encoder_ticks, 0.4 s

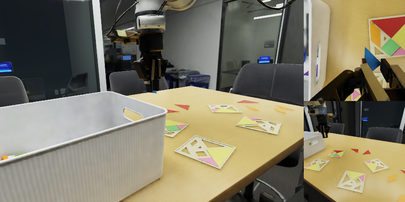R joints -32 23 66 -110 -23 116 -158, 526 272 168, -2 -1 -100, 35 -94 0, 28. Camera 26 535 273, 86 -45 -26, -47 -88 -2
1681,2313,2798,801,1786,3367,252,28

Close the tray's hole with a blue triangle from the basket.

1618,2393,2819,766,1680,3418,218,0
